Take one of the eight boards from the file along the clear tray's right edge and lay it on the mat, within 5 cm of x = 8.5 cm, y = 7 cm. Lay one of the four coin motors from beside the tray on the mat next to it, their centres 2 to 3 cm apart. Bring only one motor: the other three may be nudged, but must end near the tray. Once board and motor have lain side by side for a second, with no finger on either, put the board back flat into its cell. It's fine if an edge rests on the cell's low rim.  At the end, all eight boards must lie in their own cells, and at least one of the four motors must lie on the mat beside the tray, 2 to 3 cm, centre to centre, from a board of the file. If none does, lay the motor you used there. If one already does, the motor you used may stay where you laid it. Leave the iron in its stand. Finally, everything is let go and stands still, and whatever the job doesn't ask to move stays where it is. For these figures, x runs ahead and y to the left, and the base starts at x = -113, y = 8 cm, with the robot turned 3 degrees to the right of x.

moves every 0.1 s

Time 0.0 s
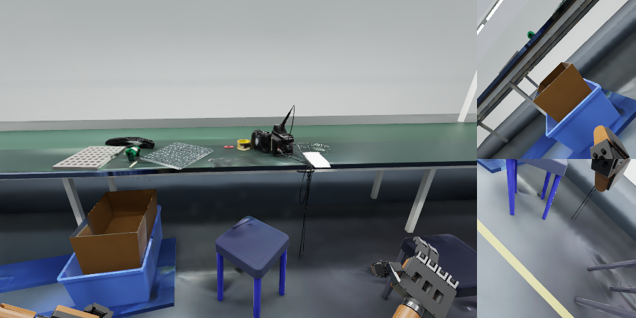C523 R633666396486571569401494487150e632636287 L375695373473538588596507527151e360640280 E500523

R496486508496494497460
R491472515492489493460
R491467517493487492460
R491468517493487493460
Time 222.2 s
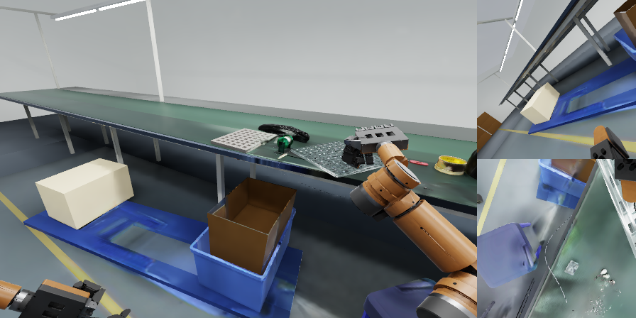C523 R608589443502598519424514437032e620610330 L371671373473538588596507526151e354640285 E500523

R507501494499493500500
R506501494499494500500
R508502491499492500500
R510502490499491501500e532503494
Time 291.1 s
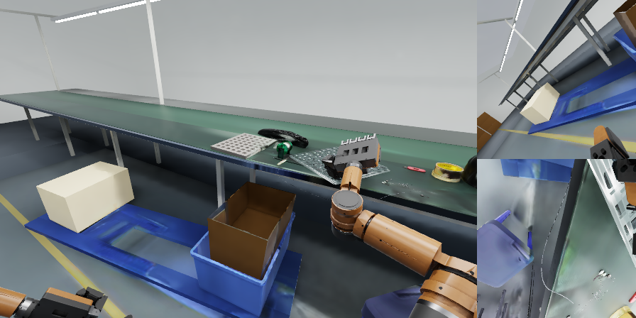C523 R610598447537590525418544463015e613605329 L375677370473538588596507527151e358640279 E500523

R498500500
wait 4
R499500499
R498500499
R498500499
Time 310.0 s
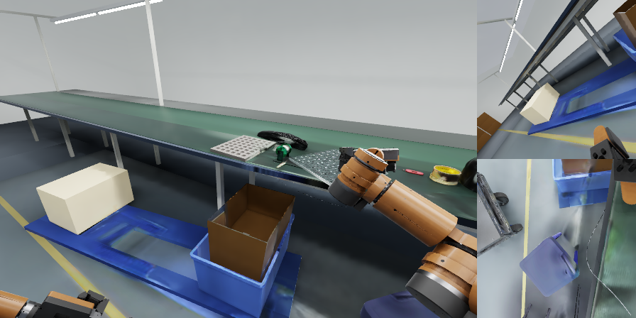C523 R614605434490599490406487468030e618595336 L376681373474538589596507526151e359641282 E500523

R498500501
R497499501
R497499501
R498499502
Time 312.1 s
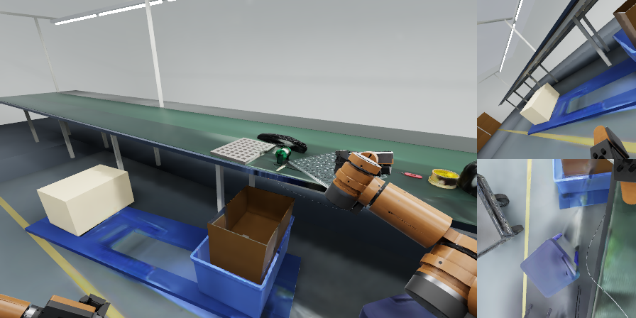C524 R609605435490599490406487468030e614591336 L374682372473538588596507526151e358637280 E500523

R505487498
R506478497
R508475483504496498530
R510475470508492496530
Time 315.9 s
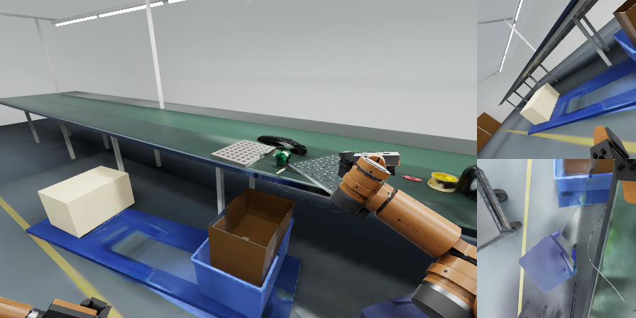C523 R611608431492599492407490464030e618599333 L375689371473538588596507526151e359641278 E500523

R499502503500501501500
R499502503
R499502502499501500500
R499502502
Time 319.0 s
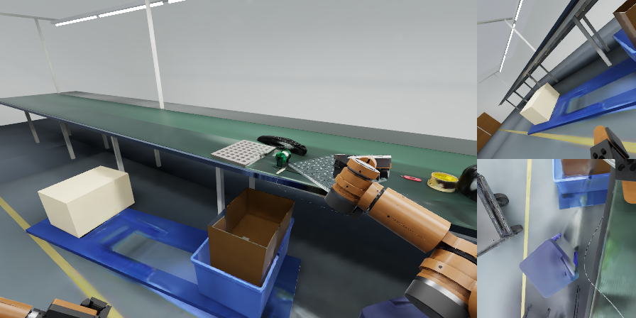C523 R609612435490599490407487467029e615597334 L375689371473538588596507526151e359641278 E500523

hold
hold
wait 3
R502498499
R503496498
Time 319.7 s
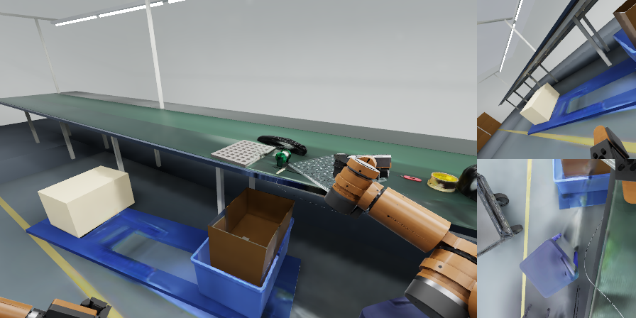C523 R609612435490599490407487467029e615596335 L375689371473538588596507526151e359641278 E500523

R504485498
R504475498
R503472505504495499540
R503472512507490497540 L500498500
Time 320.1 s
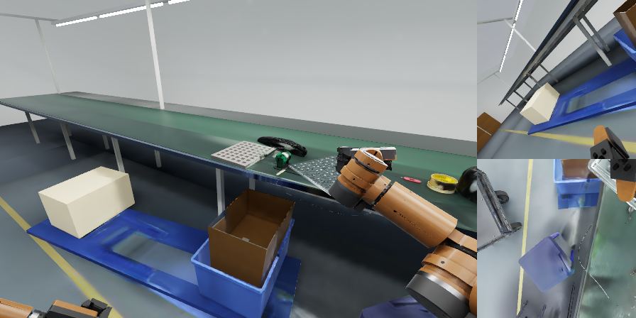C523 R613602439493599493409490461063e620594338 L377689374473538588596507526151e361640281 E500523

R505474513507488497514
R505474512507488497500
R505474512507488497500
R504474513507488497500
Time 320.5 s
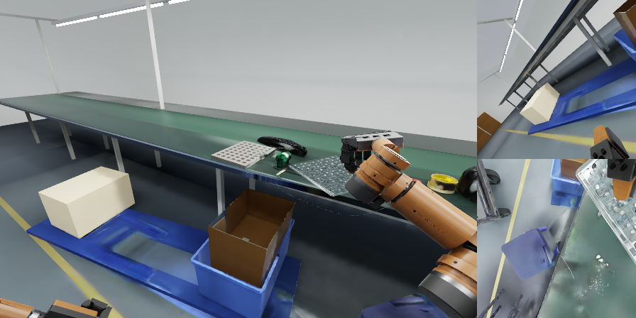C523 R614591445498600503418500443071e628596338 L377689374473538588596507526151e361640281 E500523

R504474513508489497500
R505473513508488497500
R504485506504493499500
R502497501
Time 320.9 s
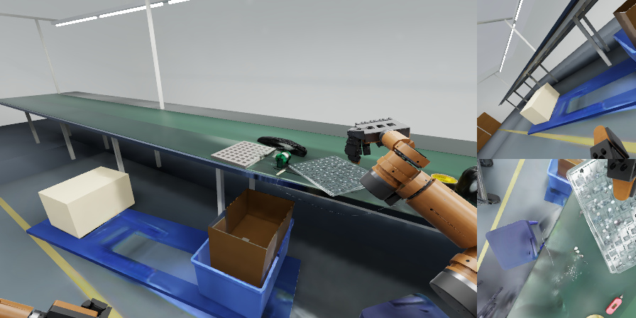C523 R616583449500599511426508433071e635596337 L377689374473538588596507526151e361640281 E500523

hold
hold
hold
hold
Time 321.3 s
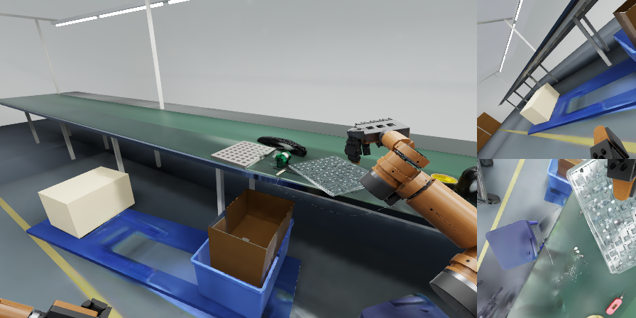C523 R615583449500599511426508433071e635596337 L377689374473538588596507526151e361640281 E500523

hold
hold
hold
hold
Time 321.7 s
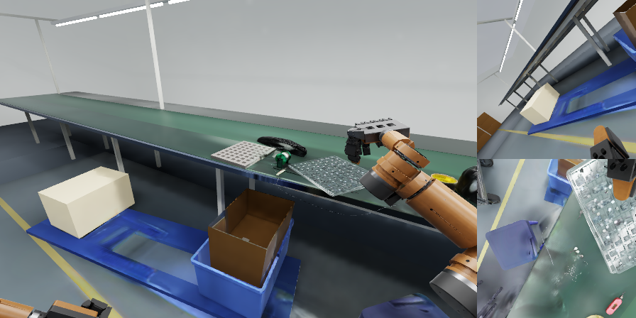C523 R615583449500599511426508433071e635596337 L377689374473538588596507526151e361640281 E500523

hold
hold
hold
hold
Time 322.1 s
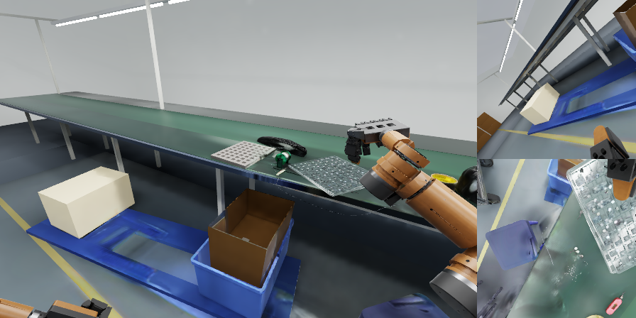C523 R615583449500599511426508433071e635596337 L377689374473538588596507526151e361640281 E500523

done
